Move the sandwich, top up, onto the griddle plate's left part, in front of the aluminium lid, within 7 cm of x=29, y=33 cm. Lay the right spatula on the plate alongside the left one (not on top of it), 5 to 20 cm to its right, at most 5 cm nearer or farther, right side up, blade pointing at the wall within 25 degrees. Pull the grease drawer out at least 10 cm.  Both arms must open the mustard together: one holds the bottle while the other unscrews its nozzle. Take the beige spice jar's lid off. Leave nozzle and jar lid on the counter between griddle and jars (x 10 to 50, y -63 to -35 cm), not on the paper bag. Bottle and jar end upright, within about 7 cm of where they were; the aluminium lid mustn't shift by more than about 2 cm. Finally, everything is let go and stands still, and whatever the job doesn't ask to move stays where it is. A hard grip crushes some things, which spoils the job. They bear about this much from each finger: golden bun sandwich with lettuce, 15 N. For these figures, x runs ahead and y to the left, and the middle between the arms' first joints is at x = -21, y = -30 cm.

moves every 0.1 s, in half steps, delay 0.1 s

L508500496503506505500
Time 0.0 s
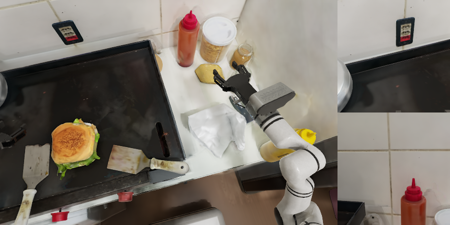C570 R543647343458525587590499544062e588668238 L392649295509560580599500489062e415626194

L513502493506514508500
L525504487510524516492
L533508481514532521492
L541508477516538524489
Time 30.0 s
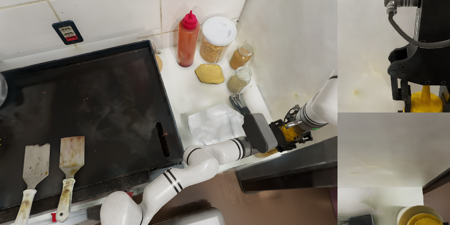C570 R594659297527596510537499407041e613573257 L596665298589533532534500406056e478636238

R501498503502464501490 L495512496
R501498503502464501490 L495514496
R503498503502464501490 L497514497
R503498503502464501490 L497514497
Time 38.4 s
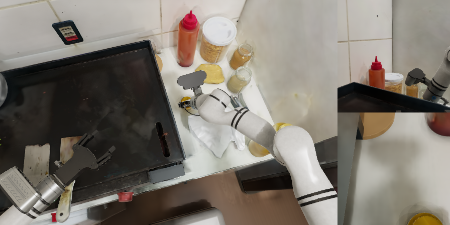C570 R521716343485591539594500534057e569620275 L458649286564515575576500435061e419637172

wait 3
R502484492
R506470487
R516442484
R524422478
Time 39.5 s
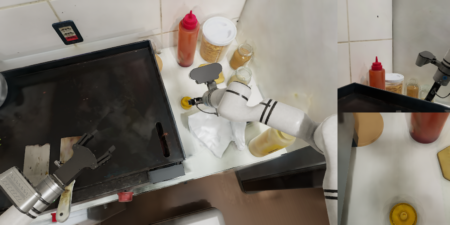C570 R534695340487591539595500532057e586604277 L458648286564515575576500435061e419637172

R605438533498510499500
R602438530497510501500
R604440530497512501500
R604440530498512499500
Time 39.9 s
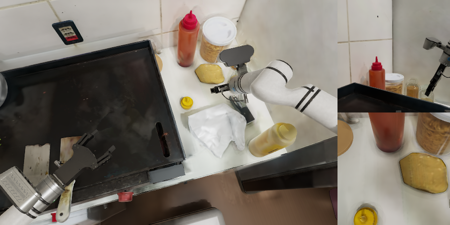C570 R555683346489592538596500527057e597597275 L458648286564515575576500435061e419637172

R599442531498510499500
R595442530497510501500
R576456526496516501500
R553470525494520500500
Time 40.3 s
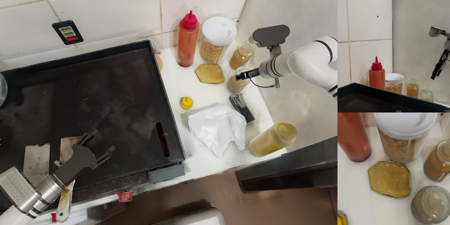C570 R574672352493593536598500519057e601594274 L458648286564515575576500435061e419637172

R520484517494514500500
R505492510496512501500
R497498503
hold
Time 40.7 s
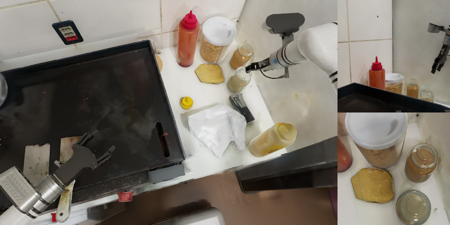C570 R577670355496594534599501510057e596595275 L458648286564515575576500435061e419637172

hold
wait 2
R498522512508498500500
R496544526516498501500
R504556528519500500500
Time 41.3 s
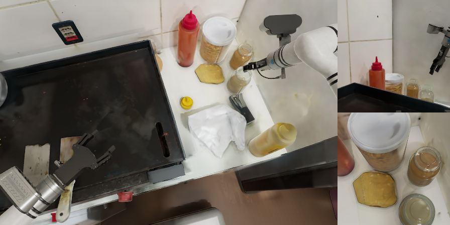C570 R576674358495592540599501511057e598597275 L458648286564515575576500435061e419637172

R505554531518500502500
R502552528516498501496
R502554526516500501500
R496546520510498501495
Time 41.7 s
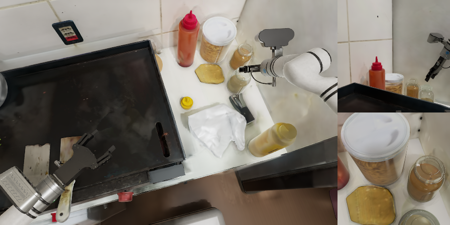C570 R576684365494585552599501510055e602602274 L458648286564515575576500435061e419637172

R497540516
R498528514
R497524510
R496512505500500500473
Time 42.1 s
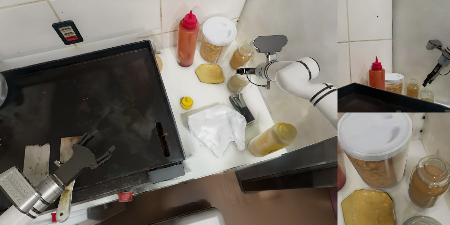C570 R576690367494585553599500512052e601606275 L458648286564515575576500435061e419637172

R497506501500502500473
R500500500500500500483
R500500500500500500489
R500500500500500500489
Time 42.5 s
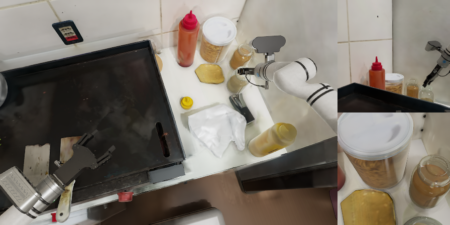C570 R576691368494585553599500511036e600607275 L458648286564515575576500435061e419637172

R500500500500500500489
R500484500
R500468500
R498454506
R498452508
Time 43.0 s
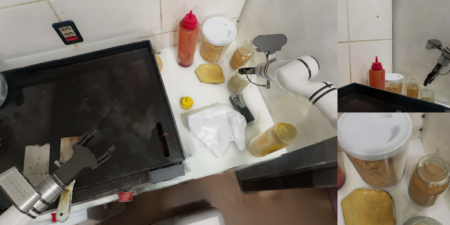C570 R576687367495585552599500511036e601605275 L458648286564515575576500435061e419637172

R498470506
R499484504
R497494501
R497494503
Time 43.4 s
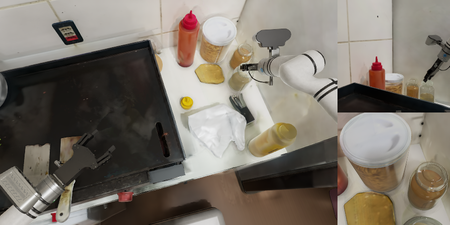C570 R576684367494585552599500511036e601603275 L458648286564515575576500435061e419637172

R499494504
R499494504
R499494504
R499496504
hold
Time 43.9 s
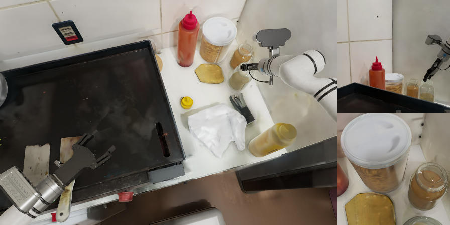C570 R576683367494585552599500511036e601603275 L458648286564515575576500435061e419637172

hold
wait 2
R487490494
R478482489
R459462477
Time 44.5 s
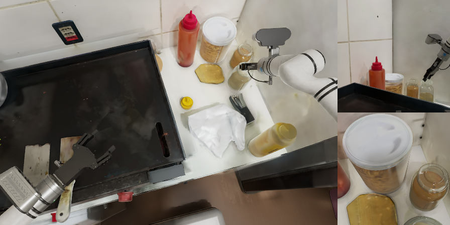C570 R573681366494585552599501511036e601600275 L458648286564515575576500435061e419637172

R449446467
R436434465501494498490
R434432464503492499490
R430432461503488499490
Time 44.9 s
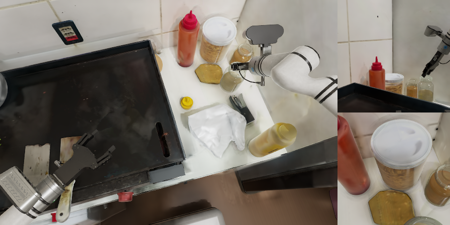C570 R560670359492585552599501513036e599592274 L458648286564515575576500435061e419637172

R429430459501484498490
R425428458500484500490
R421428456500484500490
R421428456501484498490
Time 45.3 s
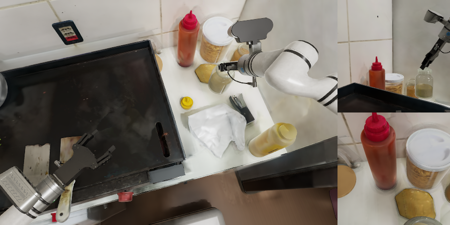C570 R545656350487585551597501524036e595584272 L458648286564515575576500435061e419637172

R420428456501482498490
R420430456500482500490
R420432456500484500490
R420436456500484500490
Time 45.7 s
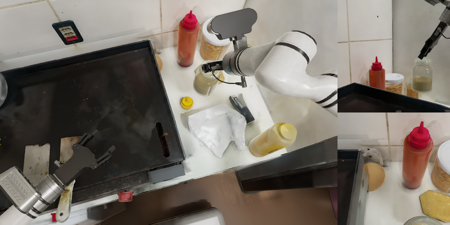C570 R528641341481585549593500536036e587578270 L458648286564515575576500435061e419637172

R416440453500482500490
R413458450500480500490
R409472448500480500490
R404490447500478500490
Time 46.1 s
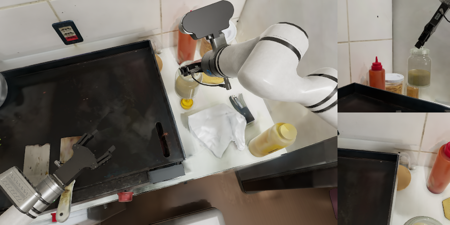C570 R511631331474585546588500548036e577575268 L458648286564515575576500435061e419637172

R402502446500478500490
R402514446500478500490 L504502508
R403520449501478498490 L508502515
R413532458499484497490 L516506530
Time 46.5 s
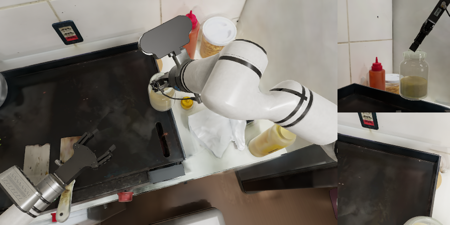C570 R490633321467585542579500561036e566576266 L459648287564515575576500435061e419638174

R420542467498490499490 L520508544
R436550476 L523506547
R447554483 L523504547
R471544493 L519504540
